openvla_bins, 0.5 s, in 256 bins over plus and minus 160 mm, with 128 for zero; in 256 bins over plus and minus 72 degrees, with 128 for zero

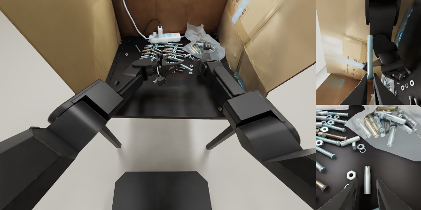R 214 -205 731, -5 -35 94, 100 -3 4, 31. L 87 -170 577, 99 -16 -3, 13 65 75, 9. Base. Camera 555, 0 -50 -87

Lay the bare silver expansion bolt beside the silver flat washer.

129 127 129 128 129 128 81 128 128 128 128 128 128 0 128 128 128
